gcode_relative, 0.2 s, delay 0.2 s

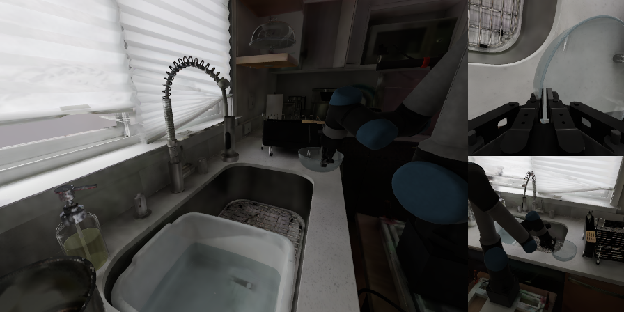R 304 -225 76, 8 -44 -90, 15 -88 44, 4. Camera 334 544 368, 40 -85 -35, -91 -42 -2

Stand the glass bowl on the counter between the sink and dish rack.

G91 G1 X0.2 Y0.6 Z-5.7 A0.0 B0.0 C0.0 S0.3
